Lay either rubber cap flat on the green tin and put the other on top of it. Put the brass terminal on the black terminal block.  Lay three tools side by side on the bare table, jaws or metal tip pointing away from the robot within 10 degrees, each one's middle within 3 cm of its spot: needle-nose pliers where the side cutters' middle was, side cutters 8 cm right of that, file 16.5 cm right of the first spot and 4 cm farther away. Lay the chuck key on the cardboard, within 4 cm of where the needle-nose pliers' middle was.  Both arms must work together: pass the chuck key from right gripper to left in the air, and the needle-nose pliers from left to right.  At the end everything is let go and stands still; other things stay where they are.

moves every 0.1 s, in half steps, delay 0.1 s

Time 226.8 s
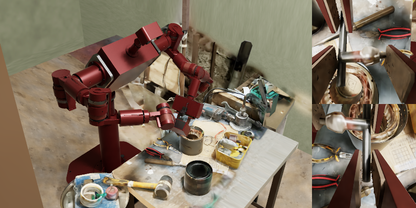C535 R529787596530584545583500444008e442716536 L530786606470585456418501558046e571767691 E500548

L500500500500500500460
L500500500500500500460
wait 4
R500500500500500500528
R500500500500500500528
R500500500500500500511
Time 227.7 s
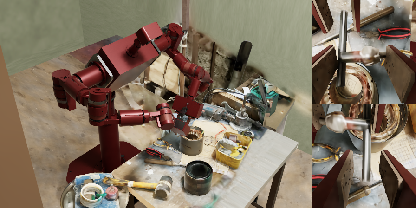C535 R529787596530584545583500444030e442716536 L530786606469585456418500558046e571767691 E500548

hold
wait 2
R496486493 L519506524
R489472485 L534510547
R488464481 L547520552500478500490
R488464481 L550526549497454500490
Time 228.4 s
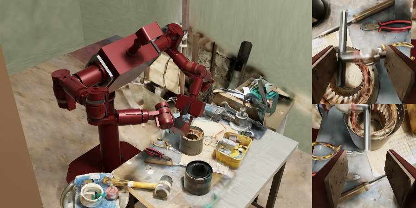C535 R528784593530584545583500444035e440715535 L535787611471585455416500555046e573770696 E500548

R485472481499504501500 L553528547496444498490
R484480482499508501500 L556530547496440498490
R479504486498524504500 L557526548496438498490
R475524490497536506500 L557522548496438498490
R471536489495540507500 L557520548496438496490
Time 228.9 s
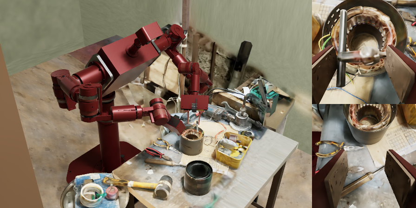C535 R522781589534586539572502431035e434708533 L551794625503582443400501496046e572784710 E500548

R469542490495544507500 L557518551497438497490e462542518
R469542490494544508500 L557516551496438498490e457542515
R469542490494542508500 L554518551496438498490
R468542491495542507500 L554522548496438498490
R468542491495544507500 L551526545496438498490
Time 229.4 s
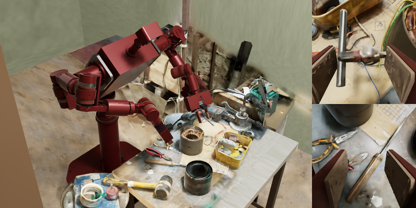C535 R515791587540589521539504408035e432698535 L566798638534581452417503445046e565792715 E500548

R468542491494544508500 L546536542496438498490e450532507
R468542491494542508500 L540544539496438498490e443534506
R468540491494540508500 L533554537497438500490
R468540491494540508500 L534558534499438499490
R475534493495532507500e533502527 L524556524499454499490
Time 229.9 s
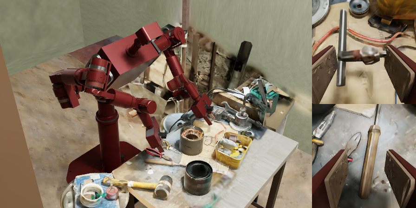C535 R505804584536593499492502400035e441688546 L579811650559579481468500405046e554799717 E500548

R482526495497524506500e525508515 L515552516499472499490
R490514498500512503500 L507530507499488499490
R497504500 L500508503
R500500500
hold
